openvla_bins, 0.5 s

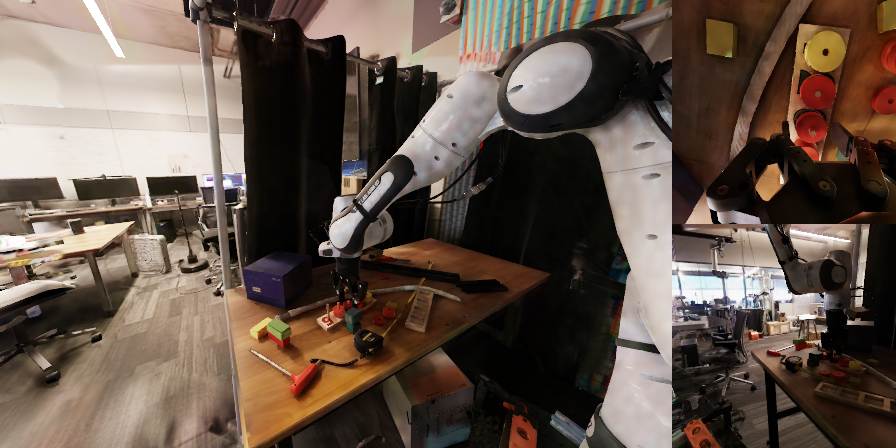R 39 251 720, 3 97 24, 68 16 -72, 50. Camera 457, -3 -97 -24

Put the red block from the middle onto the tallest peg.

128 128 128 128 128 128 0
